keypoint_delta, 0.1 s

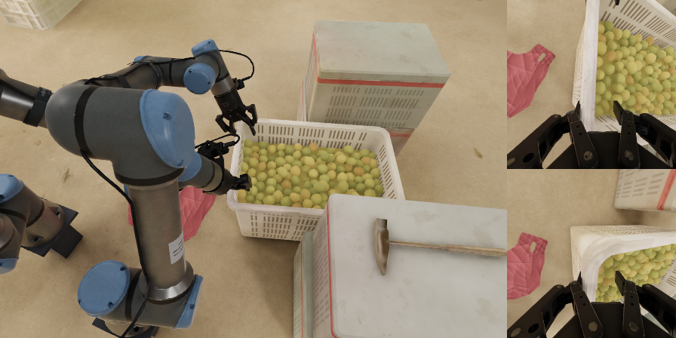R -26 788 696, 38 88 -30, 92 -40 0, 57. L -45 783 474, 37 87 32, 92 -39 0, 57. Camera 1073, 0 82 57, 100 0 0

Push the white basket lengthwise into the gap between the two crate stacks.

R510496499508498500499500500 L505495499499499500509498500
